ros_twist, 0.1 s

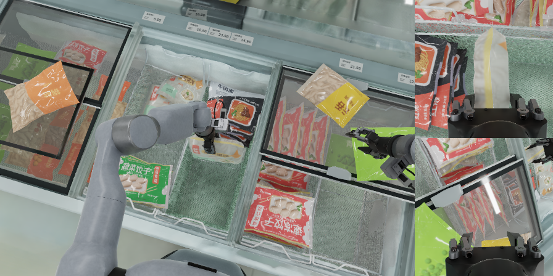R 595 -358 185, 33 37 -87, 34 81 47, 64. L 570 75 -103, 4 -23 -97, -100 -9 -3, 61. Camera 101 -14 1254, 34 9 -94, 25 -97 0

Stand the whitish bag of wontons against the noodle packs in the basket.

right_twist: {linear: {x: 0.097, y: -0.188, z: -0.046}, angular: {x: -0.56, y: 0.06, z: 0.85}}
right_gripper: {position: 0.064}
left_twist: {linear: {x: 0.014, y: -0.010, z: -0.167}, angular: {x: 0.02, y: -0.05, z: -0.23}}
left_gripper: {position: 0.020}
